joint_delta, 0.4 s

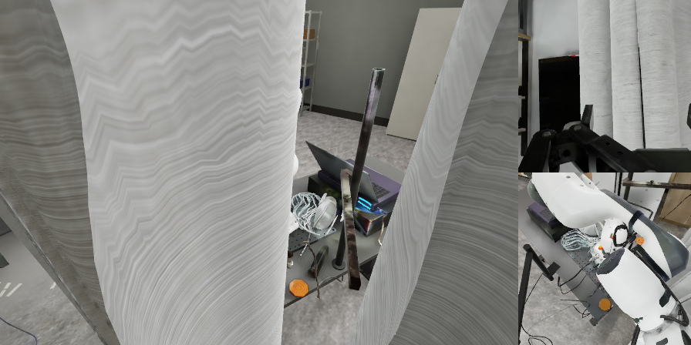R joints 31 -47 -54 -138 -7 170 -31, 534 -254 573, 92 4 -38, -5 100 -1, 87. Camera 391 693 805, -41 -75 -52, -88 48 0

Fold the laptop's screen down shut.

R476489503511494413529499
